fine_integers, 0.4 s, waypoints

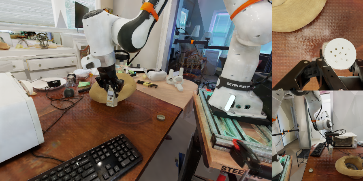R 522 143 137, -5 -30 -95, -99 10 3, 41. Camera 264 665 421, 24 -88 -41, -95 -30 8
52202,14312,13677,19393,-21382,2703,4066

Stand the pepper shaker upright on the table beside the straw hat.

49640,12134,9886,18610,-20053,4699,83
